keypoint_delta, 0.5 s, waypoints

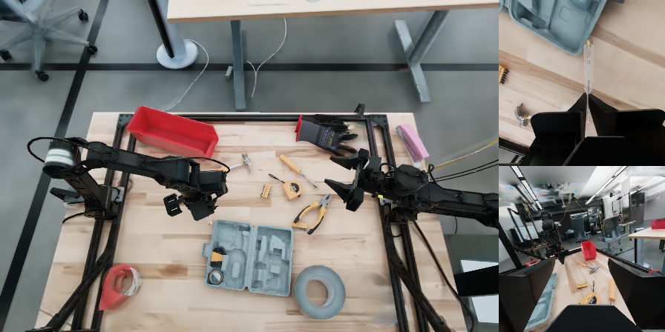R 214 805 371, -94 -5 33, 31 25 92, 80. L -165 955 335, 10 99 5, -92 11 -38, 5. Camera 1014, -1 90 43, 100 2 0

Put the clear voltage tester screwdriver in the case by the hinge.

R500500500500499500500500500 L648490386505499499499500481
